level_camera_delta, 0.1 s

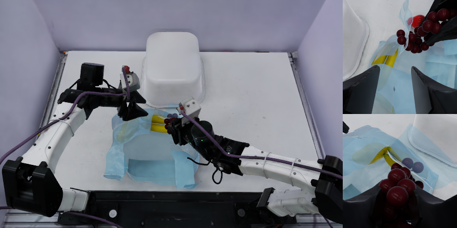R 5 767 417, -57 30 77, 82 9 57, 33. L -95 722 460, 91 38 18, 21 -4 -98, 45. Camera 974, -1 86 51, 100 1 0

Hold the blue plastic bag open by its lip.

R499504500499500499467 L513493500503509498499
